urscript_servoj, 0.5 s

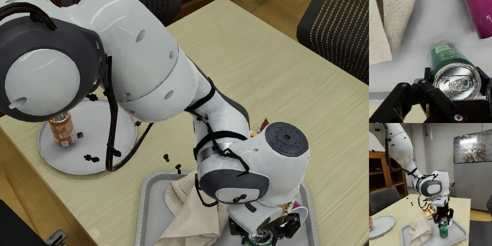R joints 3 32 -28 -126 30 151 93, 487 -244 84, 0 0 -100, 61 -79 0, 58. Camera 53 -414 977, 49 42 -76, 65 -76 0
servoj([0.0574, 0.5537, -0.4804, -2.1948, 0.5188, 2.6365, 1.6270])
rq_move(83)

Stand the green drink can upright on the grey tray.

servoj([0.0569, 0.5571, -0.4787, -2.1926, 0.5191, 2.6375, 1.6263])
rq_move(18)
